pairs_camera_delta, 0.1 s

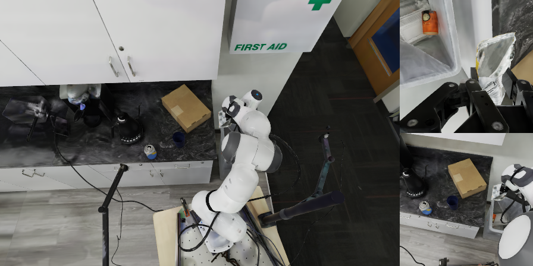R 200 -90 1395, -27 31 91, -95 -21 -21, 35. Camera 1356, 0 -44 -90

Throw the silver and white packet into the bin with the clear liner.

position x=+36 y=+22 z=-8 rotation rx=-1.1 ry=+1.9 rz=-3.1 grip=-35
